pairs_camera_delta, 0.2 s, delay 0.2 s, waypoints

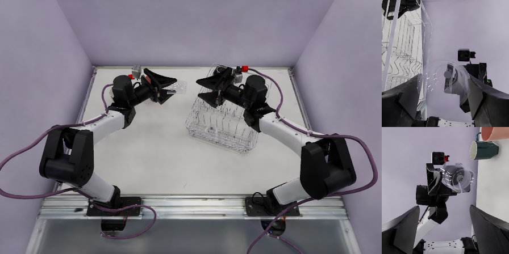R 39 -142 726, -81 -48 34, 8 48 87, 71. L -73 -160 777, 75 -53 40, 12 -49 -86, 63. Camera 855, 0 -49 -87

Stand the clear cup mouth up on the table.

R: position x=+15 y=+44 z=+38 rotation rx=-8.4 ry=+19.9 rz=-14.0 grip=+1 | L: position x=-40 y=+37 z=+25 rotation rx=+4.1 ry=-16.7 rz=+14.6 grip=-41
